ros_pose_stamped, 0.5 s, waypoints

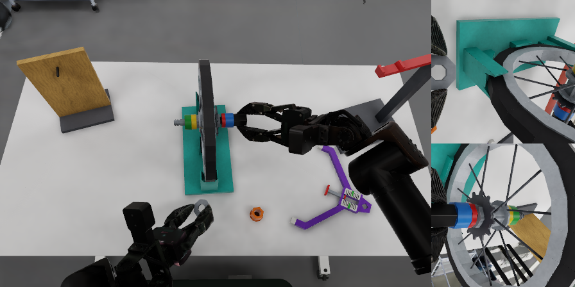R 547 -47 161, 34 82 -46, 75 6 66, 28. L 352 46 72, 71 -44 -56, -15 -86 49, 41. Camera 154 26 861, 43 -2 -90, 1 -100 3
right_pose: {position: {x: 0.5469, y: -0.0474, z: 0.1614}, orientation: {x: -0.457, y: -0.721, z: -0.513, w: 0.091}}
right_gripper: {position: 0.0279}
left_pose: {position: {x: 0.3516, y: 0.0460, z: 0.0717}, orientation: {x: 0.881, y: 0.033, z: 0.391, w: 0.263}}
left_gripper: {position: 0.0410}

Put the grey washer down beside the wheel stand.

right_pose: {position: {x: 0.5470, y: -0.0476, z: 0.1613}, orientation: {x: -0.457, y: -0.721, z: -0.513, w: 0.091}}
right_gripper: {position: 0.0000}
left_pose: {position: {x: 0.3495, y: -0.0235, z: 0.0200}, orientation: {x: 0.914, y: -0.107, z: 0.387, w: 0.047}}
left_gripper: {position: 0.0000}
